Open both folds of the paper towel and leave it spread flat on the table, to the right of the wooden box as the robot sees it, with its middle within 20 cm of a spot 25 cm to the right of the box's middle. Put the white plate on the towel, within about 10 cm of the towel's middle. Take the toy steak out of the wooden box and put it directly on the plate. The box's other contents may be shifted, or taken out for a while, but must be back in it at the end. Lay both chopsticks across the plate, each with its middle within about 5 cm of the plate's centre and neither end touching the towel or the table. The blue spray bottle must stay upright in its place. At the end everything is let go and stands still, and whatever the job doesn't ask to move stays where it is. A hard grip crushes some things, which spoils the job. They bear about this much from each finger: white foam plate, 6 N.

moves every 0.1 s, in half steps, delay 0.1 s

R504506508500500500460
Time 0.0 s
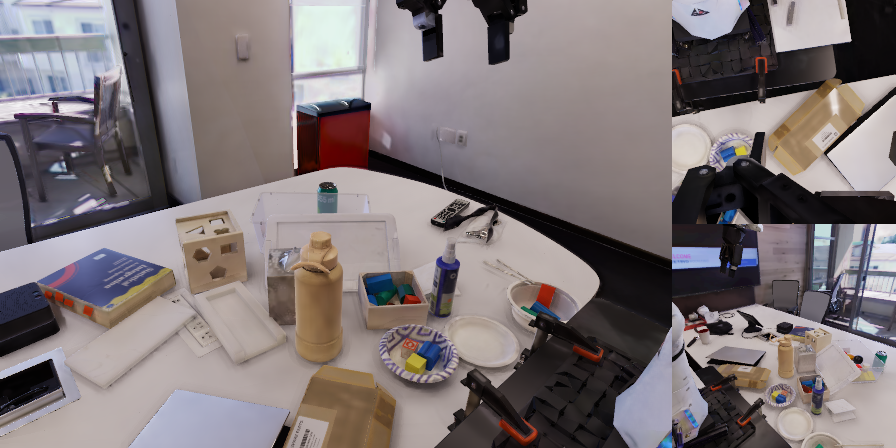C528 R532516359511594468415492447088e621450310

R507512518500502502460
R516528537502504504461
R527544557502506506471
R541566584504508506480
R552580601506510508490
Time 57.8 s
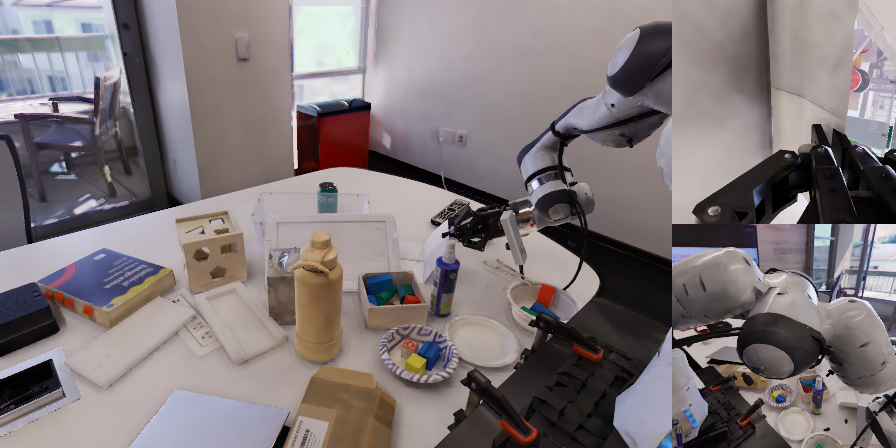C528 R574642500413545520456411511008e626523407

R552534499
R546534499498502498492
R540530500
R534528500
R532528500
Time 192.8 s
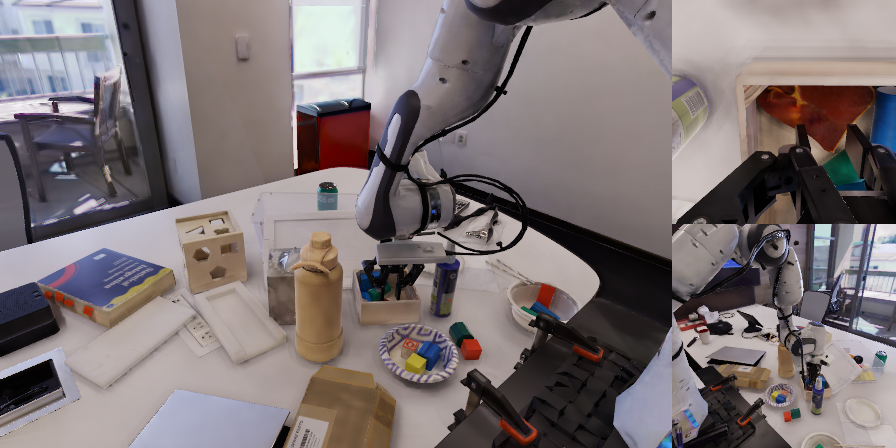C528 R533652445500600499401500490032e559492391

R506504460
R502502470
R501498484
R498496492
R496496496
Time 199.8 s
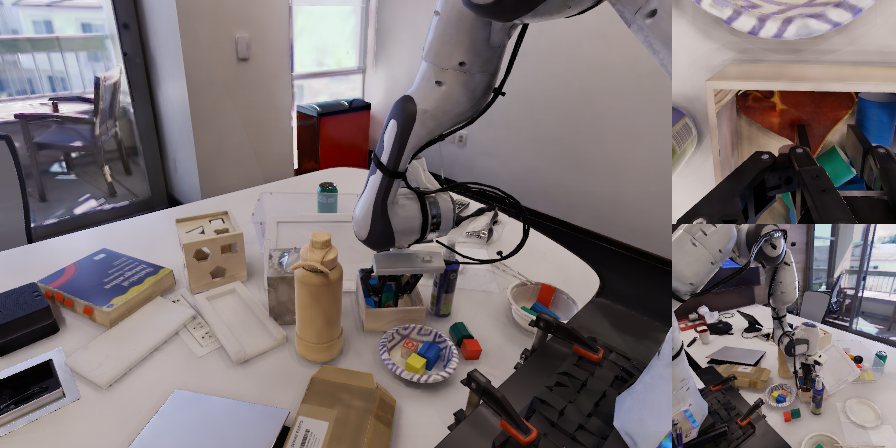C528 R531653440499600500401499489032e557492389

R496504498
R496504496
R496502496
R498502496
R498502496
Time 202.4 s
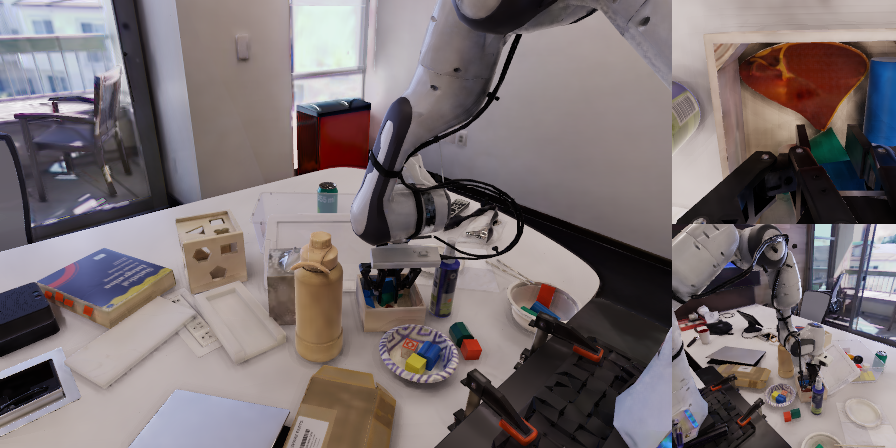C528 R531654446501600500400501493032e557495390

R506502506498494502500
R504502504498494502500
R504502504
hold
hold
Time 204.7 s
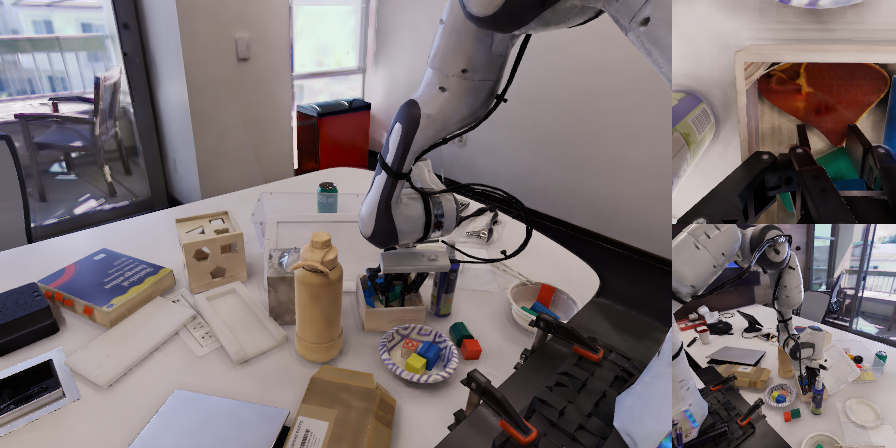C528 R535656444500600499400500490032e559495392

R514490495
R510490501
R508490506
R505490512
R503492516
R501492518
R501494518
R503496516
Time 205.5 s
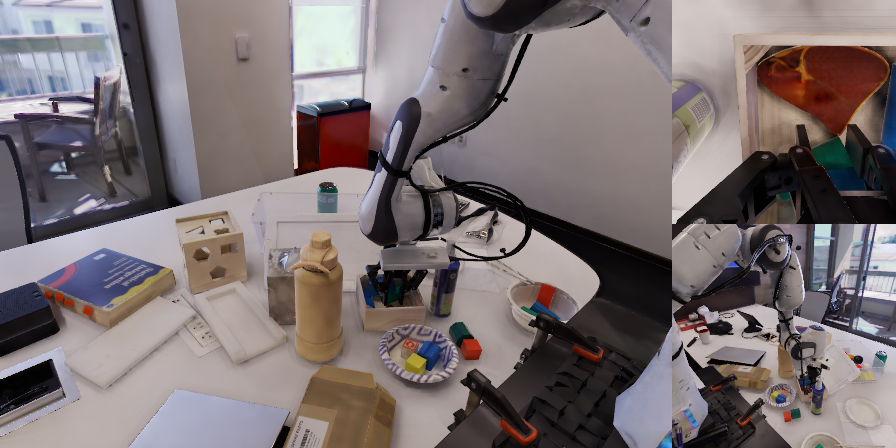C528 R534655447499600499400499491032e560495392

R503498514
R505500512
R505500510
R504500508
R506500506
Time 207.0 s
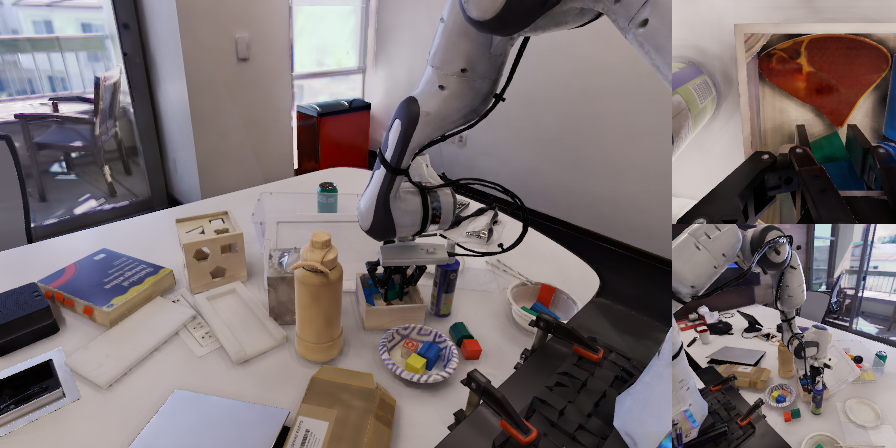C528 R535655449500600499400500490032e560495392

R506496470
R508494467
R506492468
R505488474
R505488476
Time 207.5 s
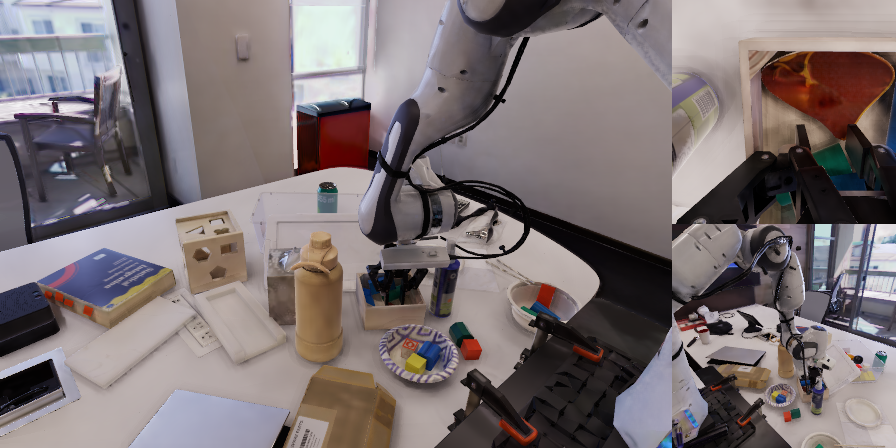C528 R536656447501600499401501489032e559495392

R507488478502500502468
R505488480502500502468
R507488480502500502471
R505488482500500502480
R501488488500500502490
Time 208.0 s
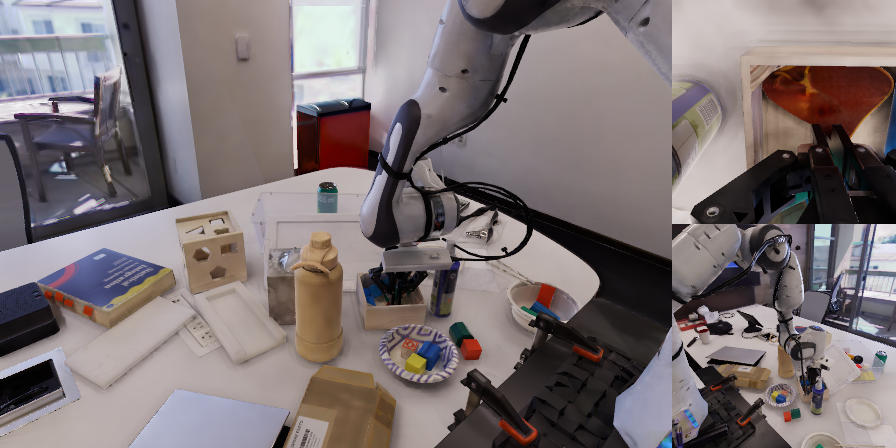C528 R536656445501600499401501489006e559495392

R498490498
R496492502
R494496504
R496500504
R498502502
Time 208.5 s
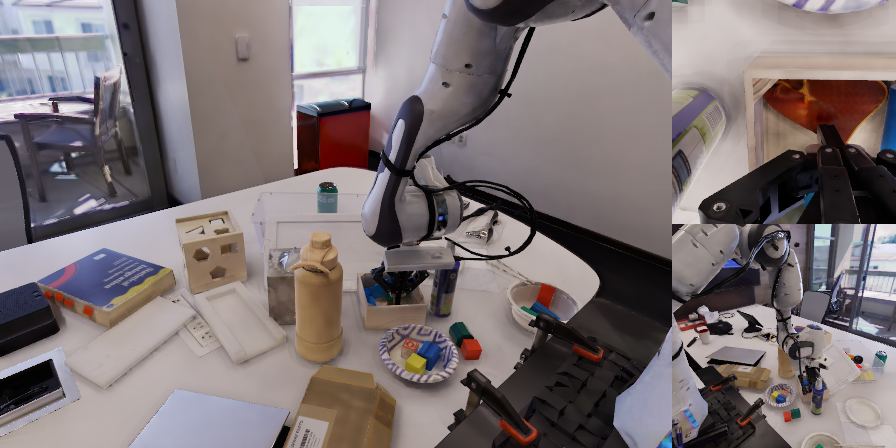C528 R536654444500600500401500489000e560493391

R500504502
R500504502
R498504502
R498504504
R496504506
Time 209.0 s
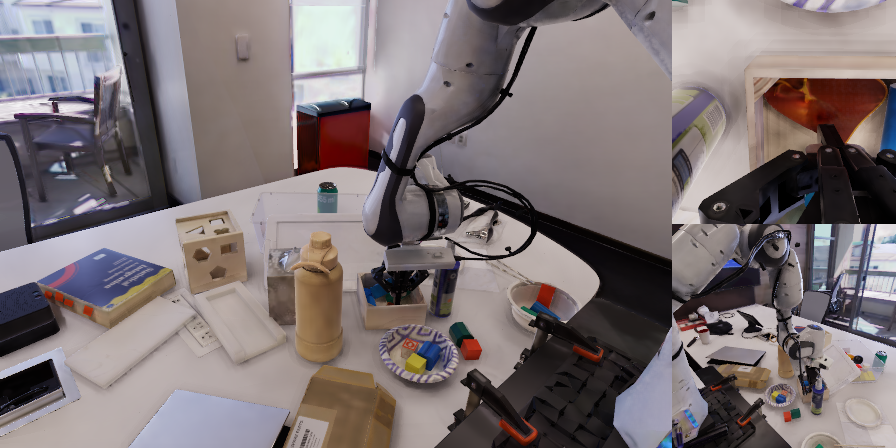C528 R537654444500600499401500489000e560493391

R497504510
R495504514
R491506519
R489506523
R487508523
R485510523
R485512523
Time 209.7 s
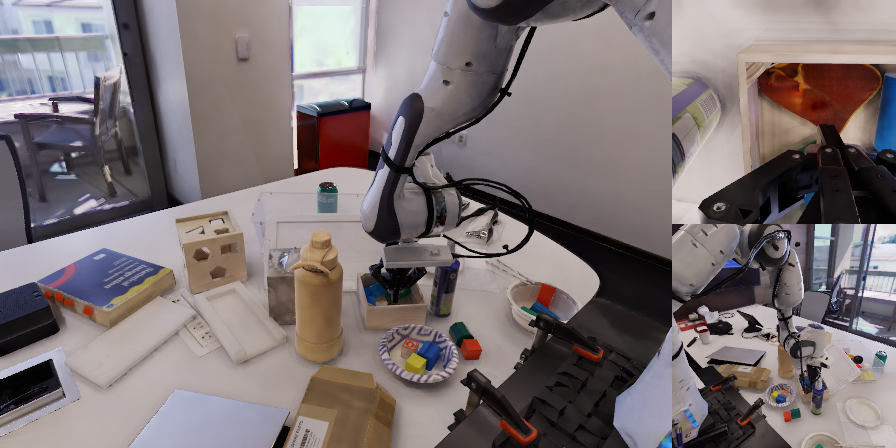C528 R535653446499600500401499489000e560493391

R485514523
R485516523
R487518521
R489520521
R491520519
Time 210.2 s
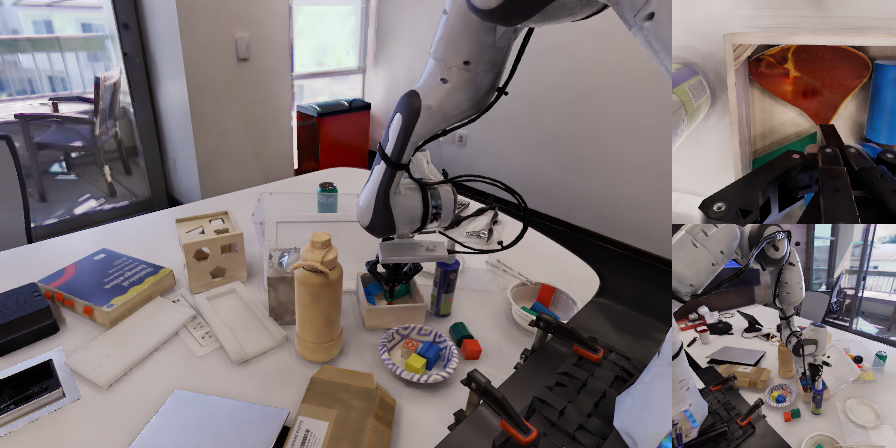C528 R533652448498600500401498489000e560493391

R495522514
R497522512
R499522510
R499522510
R499522510
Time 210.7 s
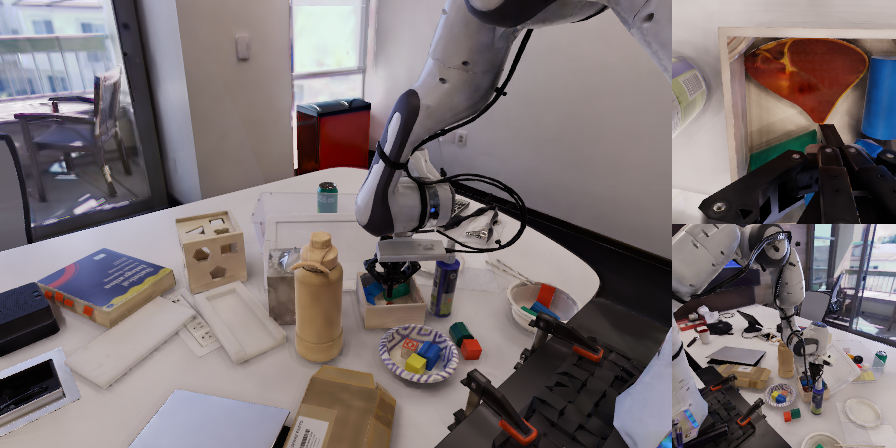C528 R532652449498600500401498489000e560493392

R499522510
R499522510
R499522510
R499522510
R499522510
R499522510
R498522508
R500520508
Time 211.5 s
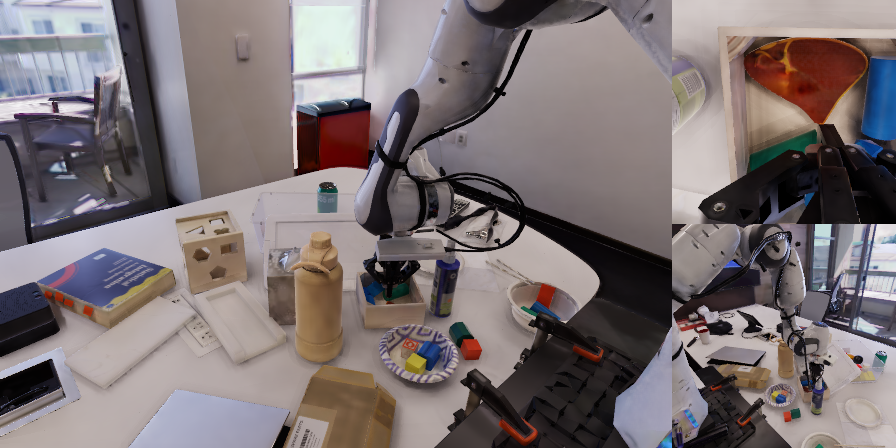C528 R532652449498600499401498489000e560493392

R500520506
R500520506
R500516506
R500512504
R502500502
R502488498
R505472490502506498500
R509456483502510498500
R513448479502528500500
R517440473504546502500
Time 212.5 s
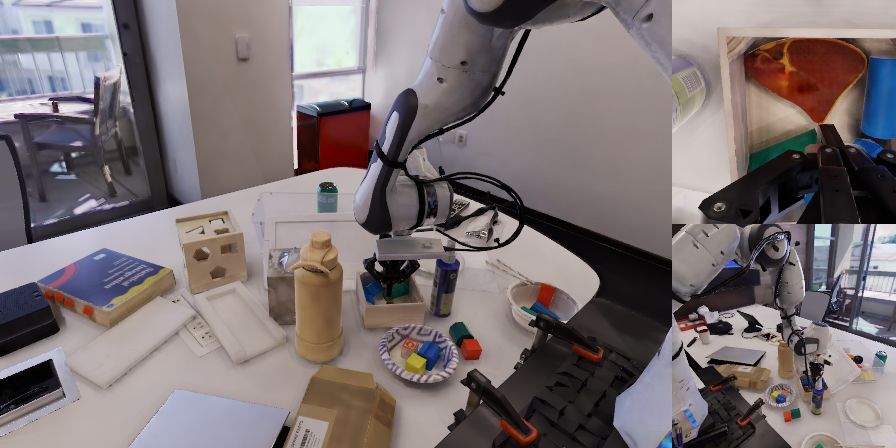C528 R532651450499600499400499490000e560493391

R519444473506568504500
R521450475506586506500
R521458477508598506500
R521462479508606508500
R521464481508608508500
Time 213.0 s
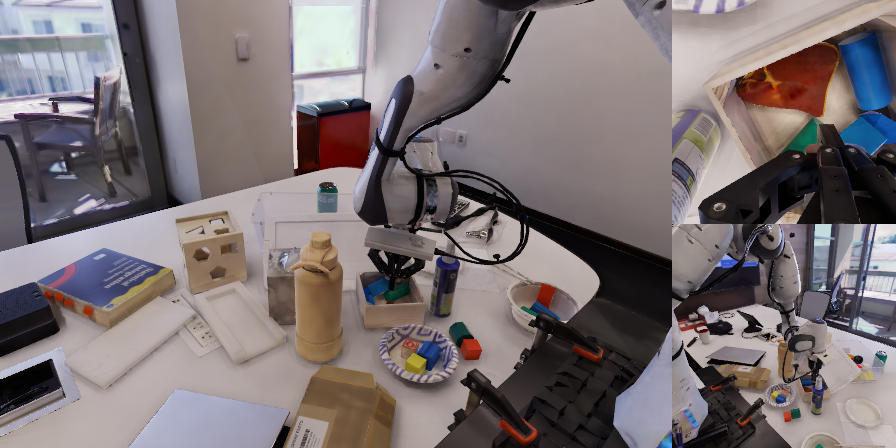C528 R534646449495600504407494535000e558488387

R519464483508610508500
R519462485508610508500
R519462487510610507500
R517464487508602508500
R517466485508594508500
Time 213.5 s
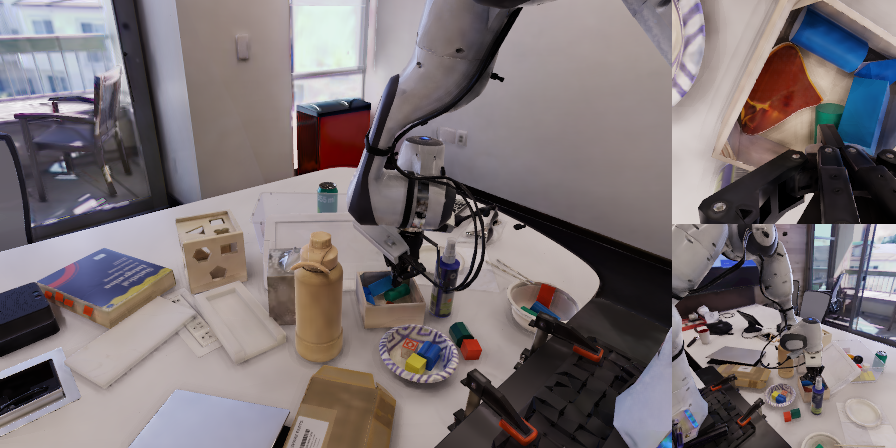C528 R536644448495599512450487586000e553487383

R515468487506572506500
R513472487506556504500
R513474489504534502500
R511478489502522500500
R511480489502512500500
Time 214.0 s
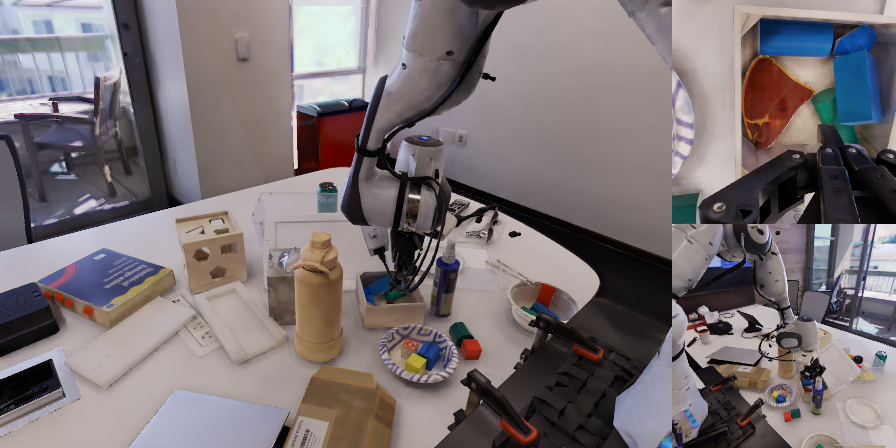C528 R537642448497599516485484598000e549487378

R509482489502508500500
R509482487500506500500
R507482488500506500500
R505482490
R502482492
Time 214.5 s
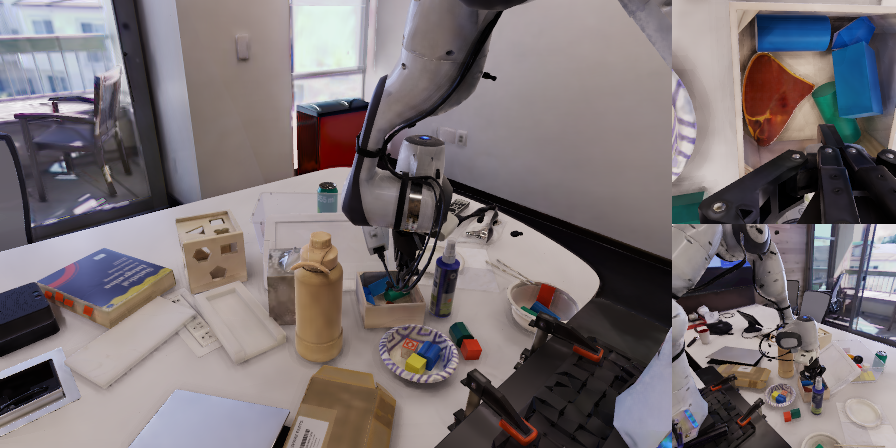C528 R538642448498599517489483598000e549486377

R500486494
R500492496
hold
hold
R502504504
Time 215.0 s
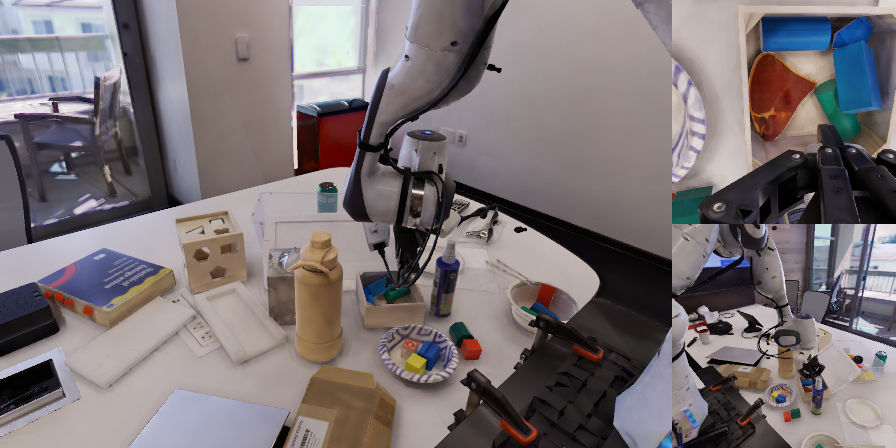C528 R538639446498599517490483598000e549484376

R500506504
R500504504
R500506504
R500506504
R500506504
R500506504
R500506504
R500510500496506500500
R500516496492514500500
R497530488480528499500
R493542480470540500500
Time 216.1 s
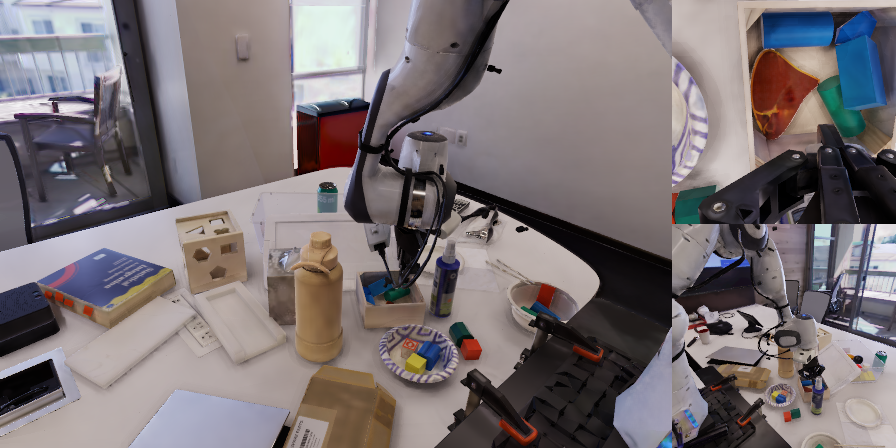C528 R539640445499599515494485599000e549485376

R489552477466546498500
R487562479466546498500
R487562485476534497500
R489558491484524497500
R490546497490514499500
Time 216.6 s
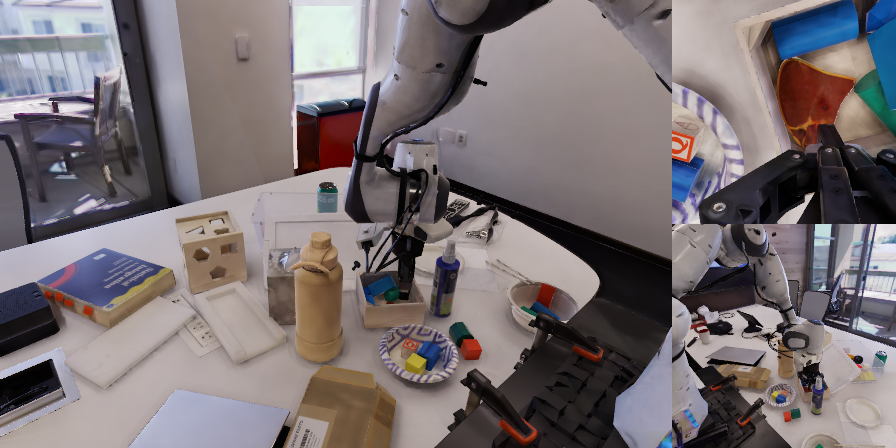C528 R539649441501600496519504598000e544491376

R488534499494508500500
R486520501496504502500
R484512501
R484510501
R484512501496502504500
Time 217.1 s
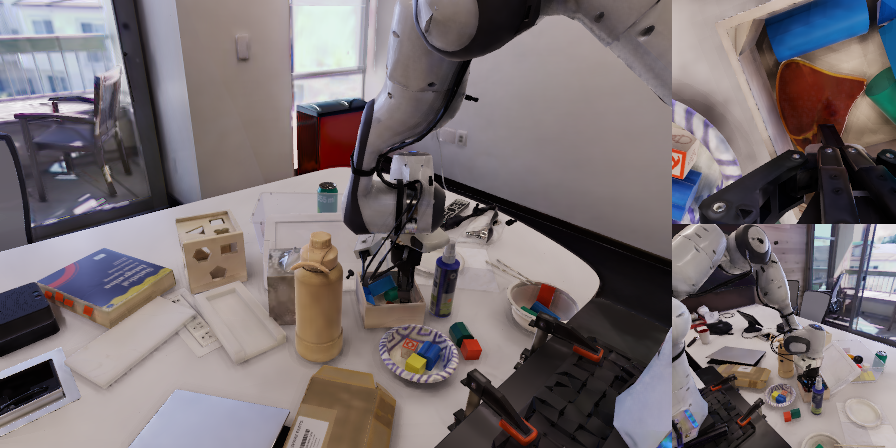C528 R540654440503600494522505597000e543496377

R484518499496502504500
R484522499496502504500
R484522499496502504500
R484522499496504504500
R482518501496504506500
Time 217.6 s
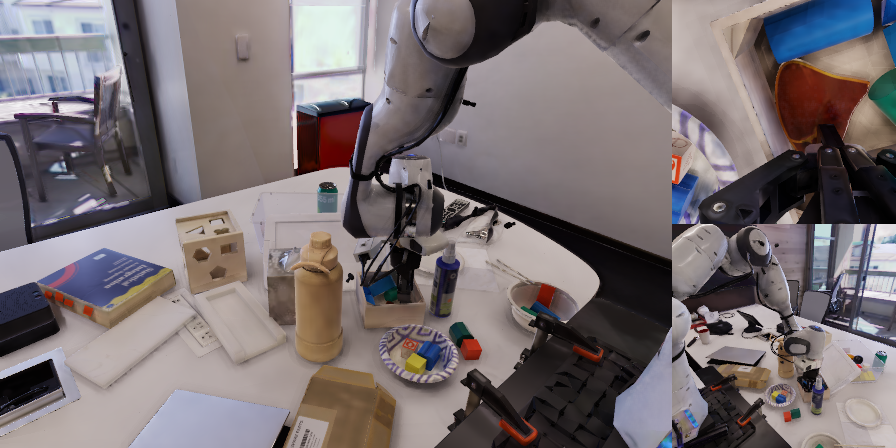C528 R540656440504600494522505597000e542498377

R482518501496504506500
R482518499496504506500
R482518499496502506500
R482516499496502506500
R484516499496502506500
R484516499496502506500
R484516499496502506500
R484516499
R484516499
R484516499
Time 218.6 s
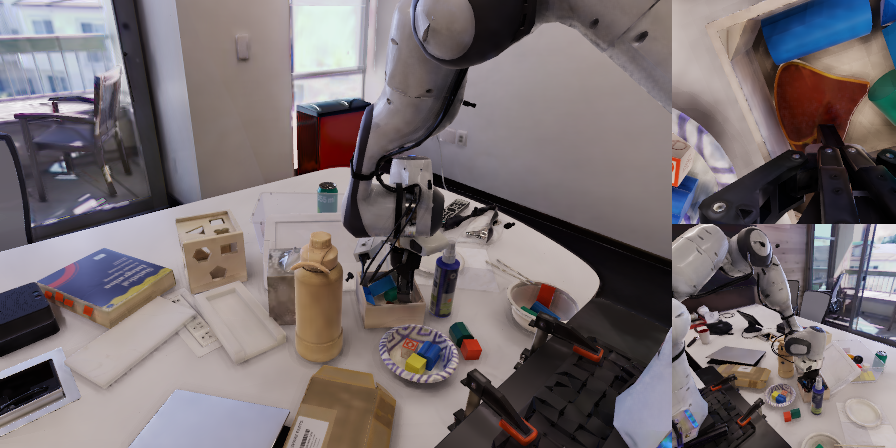C528 R540656440503600493523506597000e542498378

R484516499
R484516499
R484516499
R484516499
R484516501
R484516501498498504500
R484516505498496504500
R486516507498492504500
R487514511498488504500
R489516513498482504500
R489516515498476504500
R491516517498472502500
R491516519498468502500
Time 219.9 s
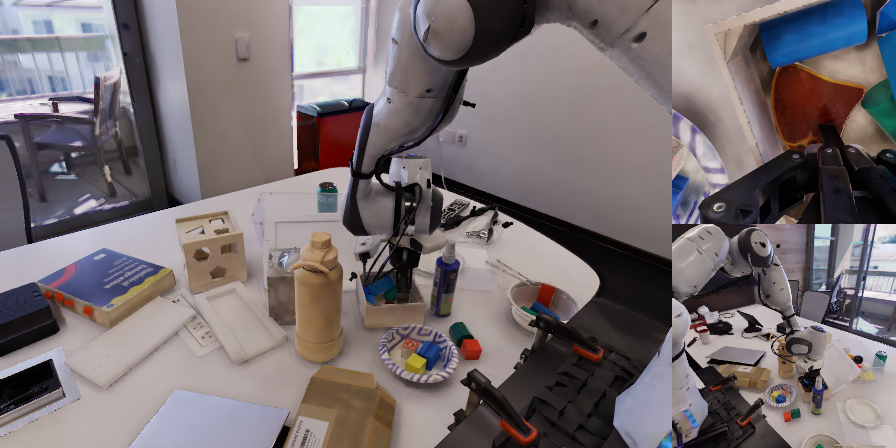C528 R539656442502600493516506598000e543498379

R491516519498466502500
R489516517498466502500
R489514517496466502500
R489514515496468500500
R489514513496470500500
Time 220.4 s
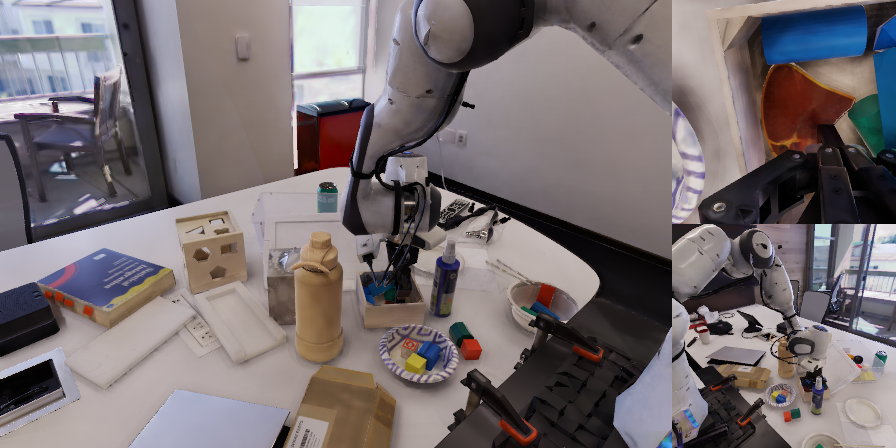C528 R538656445503600494499506600000e543499380

R489514511498474502500
R490514507498480502500
R492514504498486502500
R492514502498490502500
R494514500498492502500
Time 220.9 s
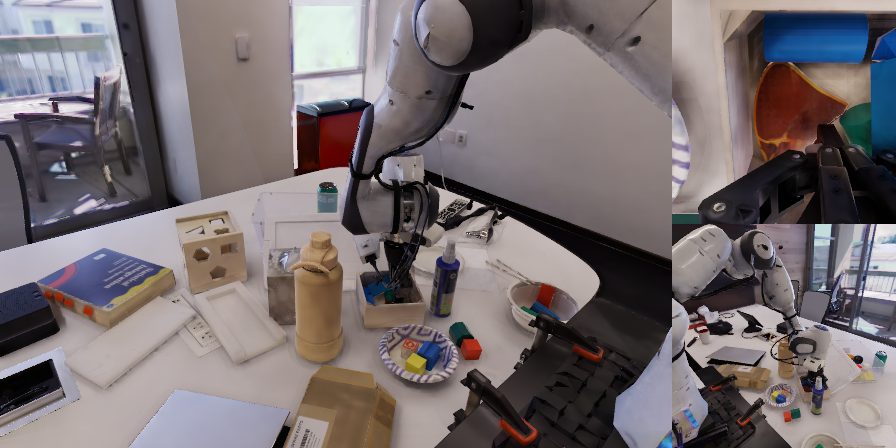C528 R538656447504600494489506599000e544500381

R494514500498492502500
R494514500498492502500
R492514500498494500500
R492514500498494500500
R492514500498494500500
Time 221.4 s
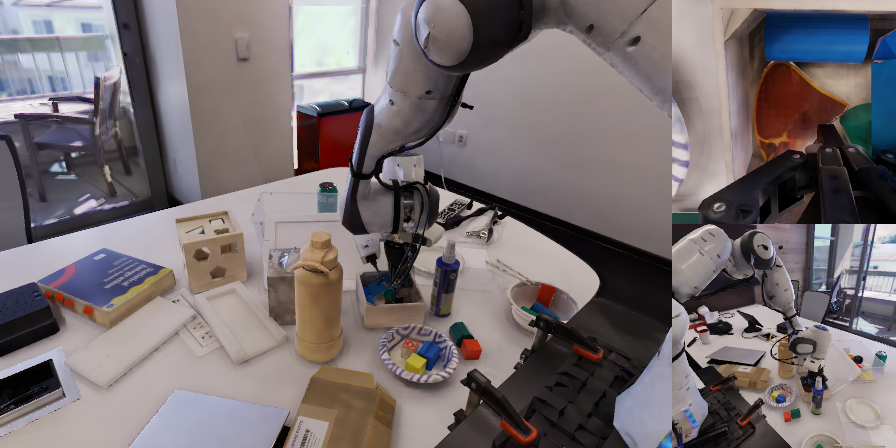C528 R538656447504600494487506599000e544500381

R492514500498494502500
R492514500
R492514500
R492514500
R492514500
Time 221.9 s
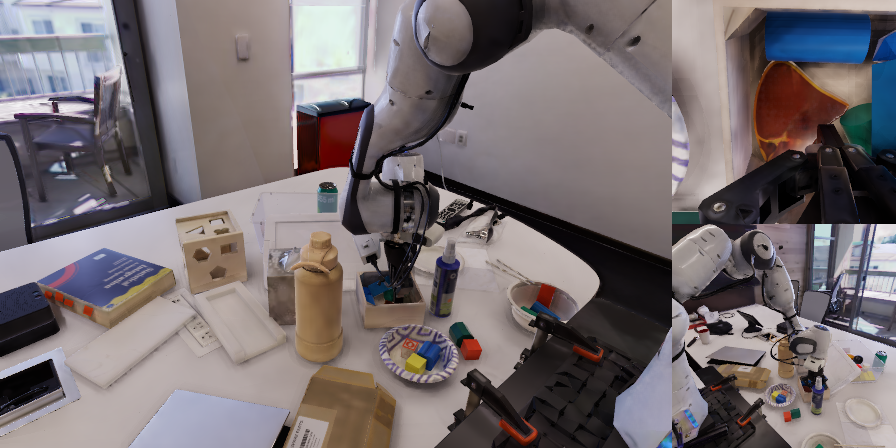C528 R538656447504600494487506599000e544500381

R494510500
R494506500
R492496498498488502500
R492488498496480504500
R486484495496456508500
R481478491495434512500
R471478490493412518500
R465478488493398520500
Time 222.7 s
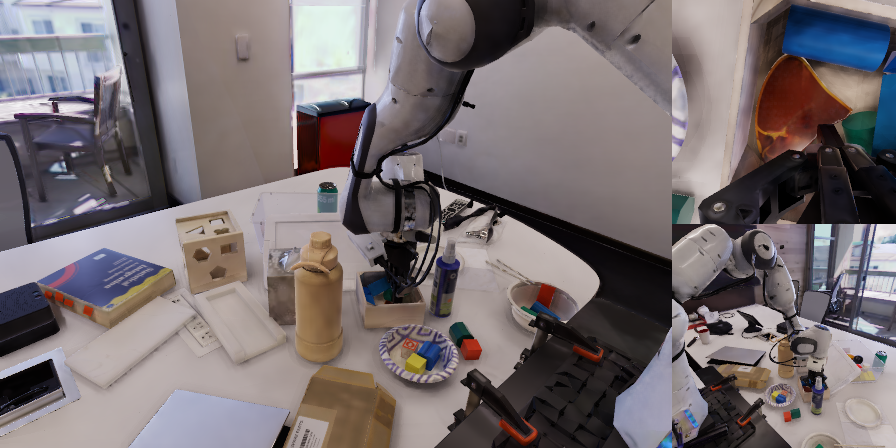C528 R537656447504600493465508593000e545499382

R463482492495402520500
R462486494497408520500
R468490498499434516500
R474492499501456512500
R486492499500474506500
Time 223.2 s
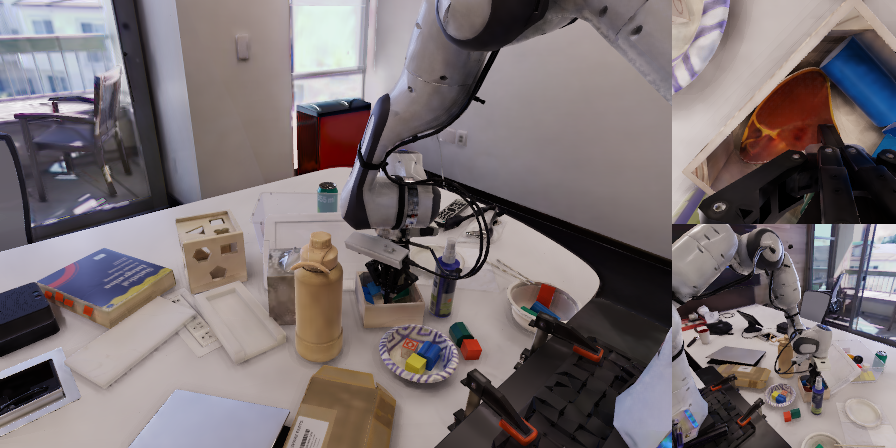C528 R531656446498599489422505562000e552497388

R492492496500484504500
R496492496500490502500
R498492496502494502500
R498492498
R500492498
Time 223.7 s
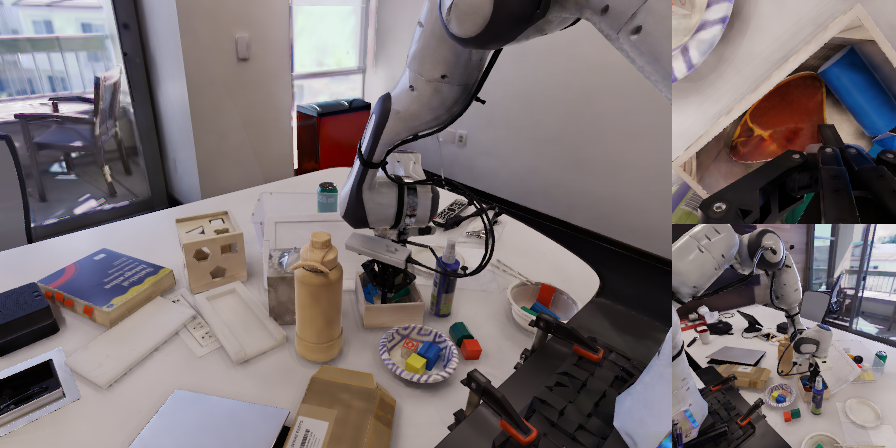C528 R530656446497599489417503556000e553497388

R502492498
R504492496
R504492496
R504492494
R504492494
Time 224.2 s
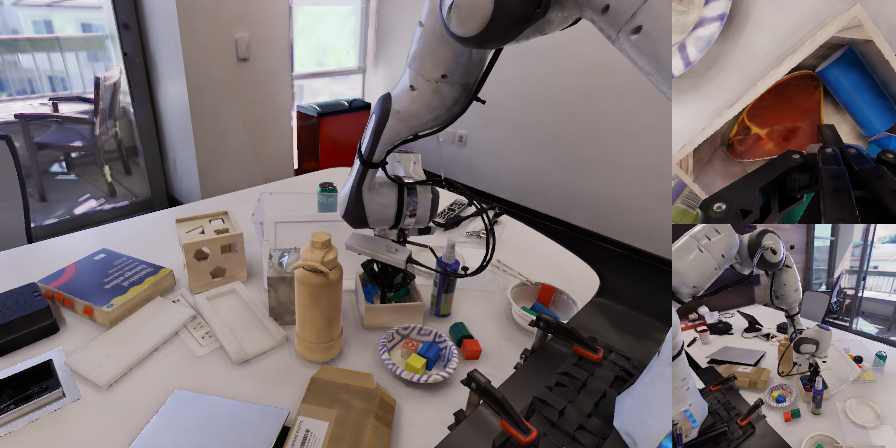C528 R530655446496599490416502555000e553497388

R502494496
R502496498
hold
hold
hold
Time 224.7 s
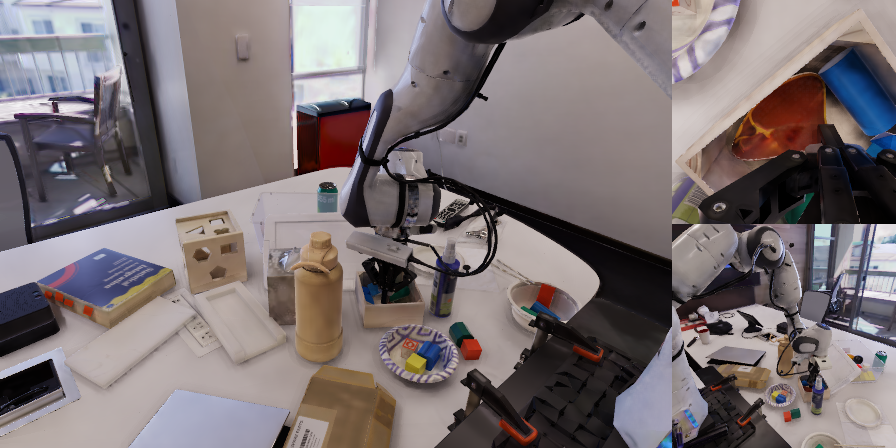C528 R530654445496599490417502555000e553496388

hold
R500506500
R500508500
R500514500
R502520500
R502522502
R502524502
R502522504
R500520504
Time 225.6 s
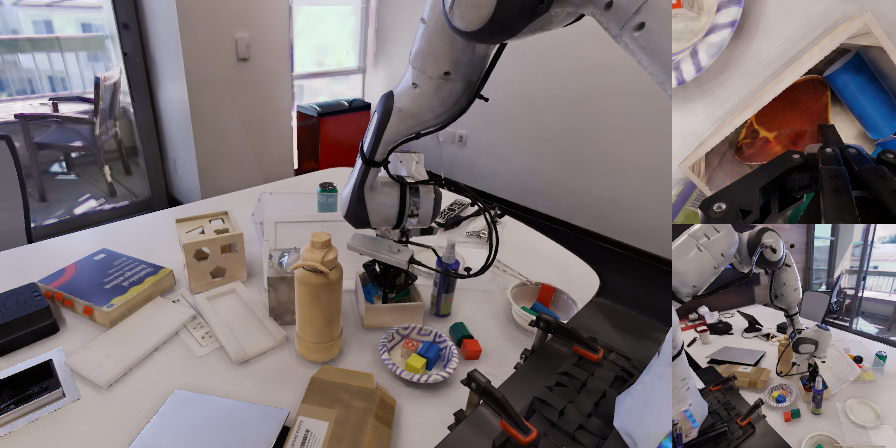C528 R530655445496599489417502555000e554496388

R498518506500498500500
R496516506500496500500
R492514508500490500500
R491514511500486500500
R487514511500480498500
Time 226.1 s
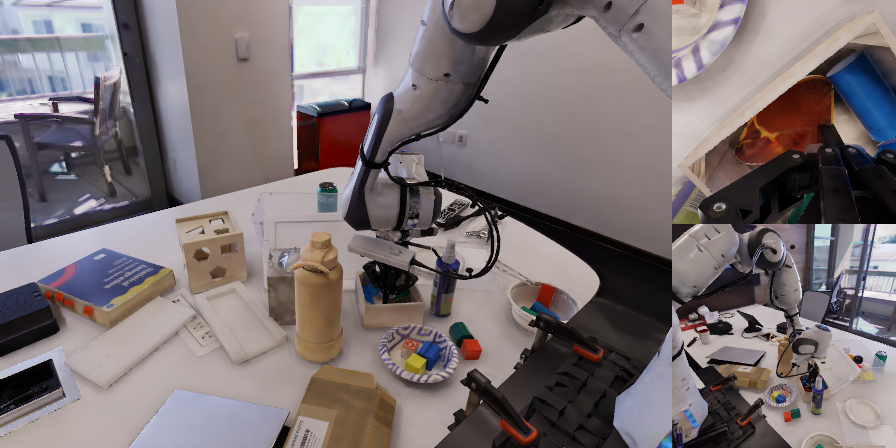C528 R531656445496599490415502553000e554497389

R485514511500476498500
R482514509498474498500
R482514507498472498500
R482514505496474498500
R484514503496476498500
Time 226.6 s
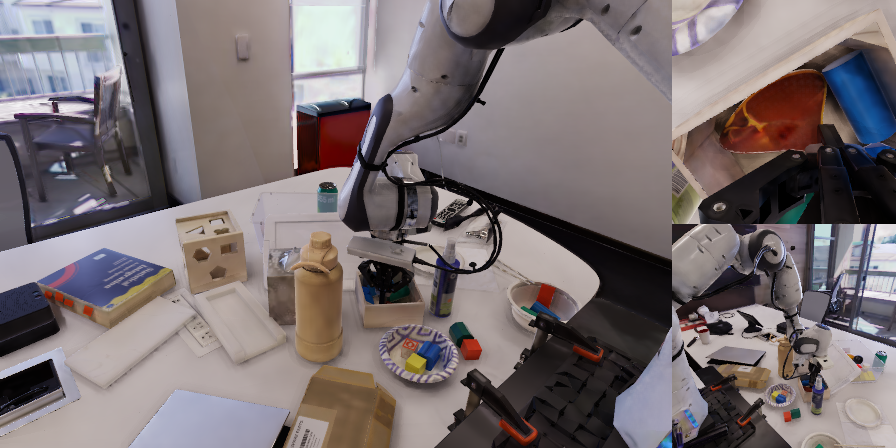C528 R528656447498600491408502538000e553498389

R486514501496482498500
R488514501496486498500
R490514499496492498500
R492512498496494498500
R494510498
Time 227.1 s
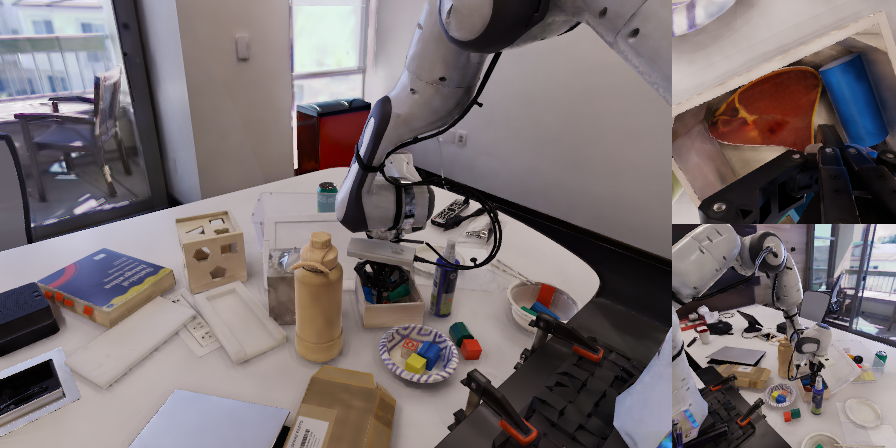C528 R527657447499600490405502531000e553499389

R496506498
R496506498
R496506498
R498506498
R498504498
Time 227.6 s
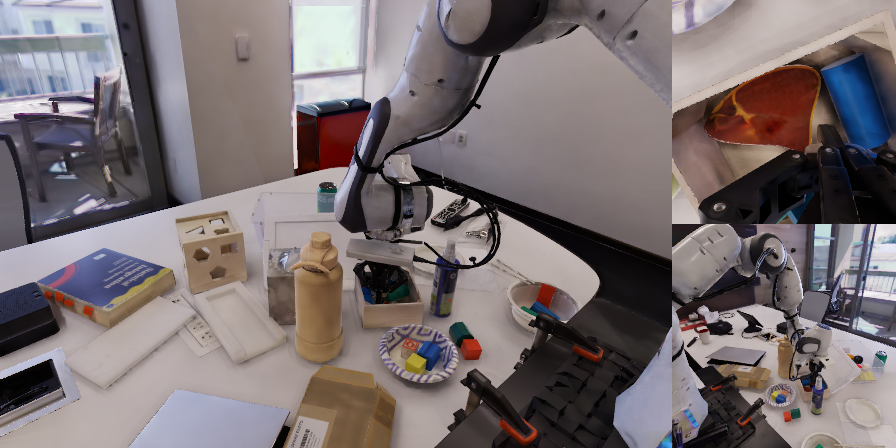C528 R527657447499599489405503530000e553500389

R498504498
R498504498
R498504498
R498504498
R498504498
R498504498
R498504498
R498504498
R500498498
R500494498
R506484498502512500500
R510476495504524500500
R516472495506554500500
R524470493510578499500
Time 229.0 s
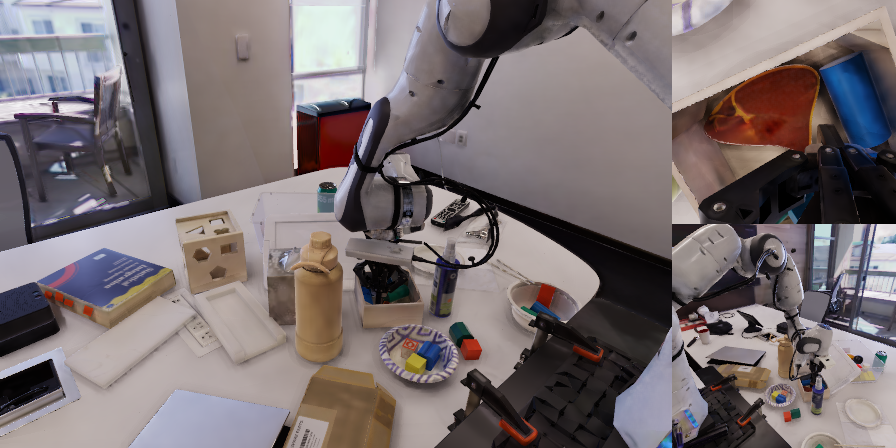C528 R527657447499599488406503534000e553500389

R530468490514598499500
R537466486514608497500
R547466483514614497500
R555468485514616497500
R564470490514616497500
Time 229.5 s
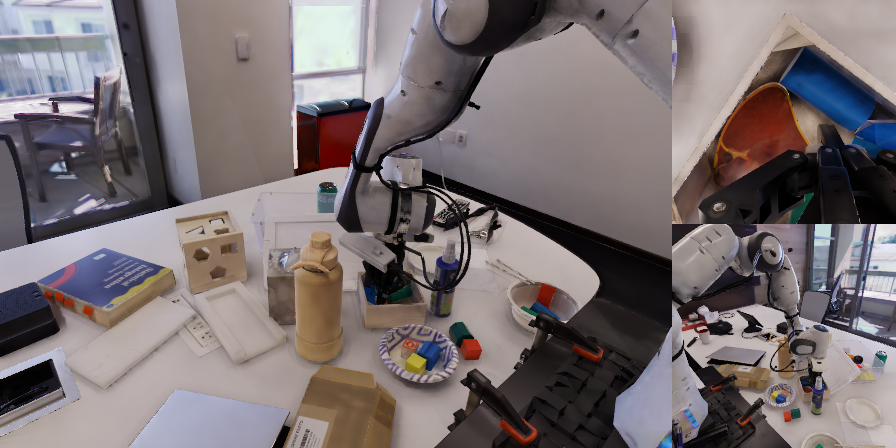C528 R529657448493600496441499580000e550499387

R568474494514614495500
R568476496512596495500
R564480500512580495500
R554484501510552497500
R548488501508534498500
